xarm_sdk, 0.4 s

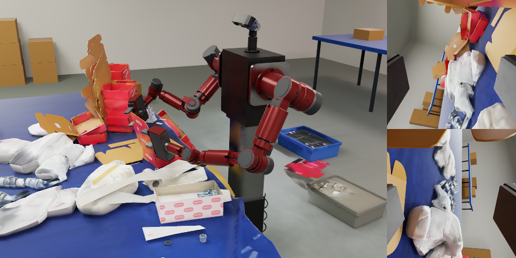R 527 -344 197, 65 73 -21, 26 5 96, 66. L 516 3 212, 39 -92 -2, -29 -10 -95, 65. Camera 903 1675 877, -32 -88 -34, -94 34 0
right.set_servo_cartesian([527.0, -344.0, 196.5, 102.2, -9.1, 136.7])
right.set_gripper_position(718)
left.set_servo_cartesian([516.1, 3.1, 211.7, -91.4, -17.8, -156.9])
left.set_gripper_position(708)

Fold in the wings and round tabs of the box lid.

right.set_servo_cartesian([526.7, -344.1, 196.1, 101.9, -9.1, 136.9])
right.set_gripper_position(721)
left.set_servo_cartesian([498.2, -8.6, 188.9, -92.6, -14.9, -162.1])
left.set_gripper_position(712)
